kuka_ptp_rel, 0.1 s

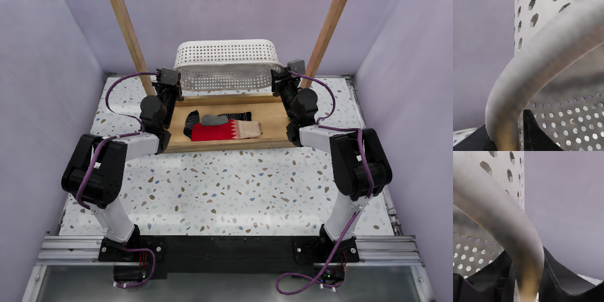R joints 14 108 60 63 -2 -5, 537 -157 244, 93 28 23, 27 -96 10, 13. L joints -17 103 53 65 -7 9, 513 178 249, 95 -16 25, -14 -98 -11, 14. Camera -112 11 859, 48 0 -88, 0 -100 0

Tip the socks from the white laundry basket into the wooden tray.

R: PTP_REL {A1 0.18, A2 -2.95, A3 0.85, A4 -7.95, A5 0.18, A6 0.74}
R: GRIP(0.0)
L: PTP_REL {A1 -0.37, A2 -2.99, A3 1.10, A4 -8.23, A5 -0.51, A6 -1.37}
L: GRIP(0.0)
